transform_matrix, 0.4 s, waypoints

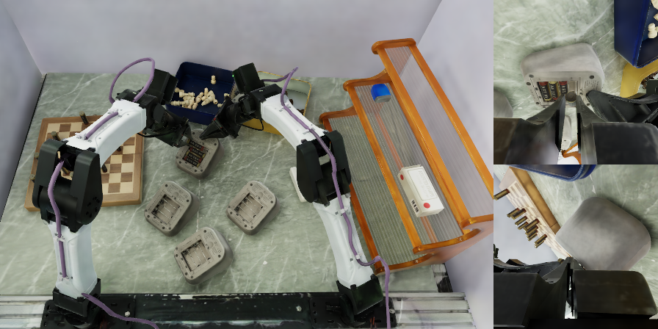R 458 54 80, 11 71 -70, -38 -62 -69, 0. L 431 104 91, 36 -18 -91, 78 -48 40, 13. Camera -171 -6 968, 51 -5 -86, -2 -100 5
right matrix: 0.920 -0.375 0.113 0.458 -0.339 -0.618 0.709 0.054 -0.196 -0.691 -0.696 0.080; gripper: 0.000
left matrix: 0.511 0.779 0.362 0.431 0.859 -0.478 -0.182 0.104 0.031 0.404 -0.914 0.091; gripper: 0.013

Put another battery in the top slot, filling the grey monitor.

right matrix: 0.915 -0.389 0.106 0.452 -0.350 -0.637 0.687 0.039 -0.200 -0.666 -0.719 0.055
left matrix: 0.512 0.783 0.353 0.438 0.859 -0.473 -0.197 0.099 0.012 0.404 -0.915 0.076; gripper: 0.000
